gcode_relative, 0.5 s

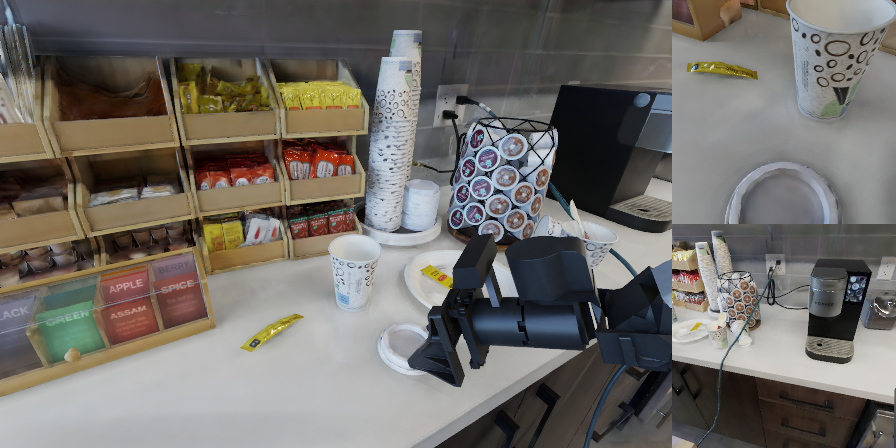R 429 260 22, 77 45 -46, 51 -86 0, 74. Camera 180 538 400, 79 -40 -46, -44 -90 2

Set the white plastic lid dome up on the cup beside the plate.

G91 G1 X0.4 Y0.1 Z1.0 A0.0 B0.0 C0.0 S73.6
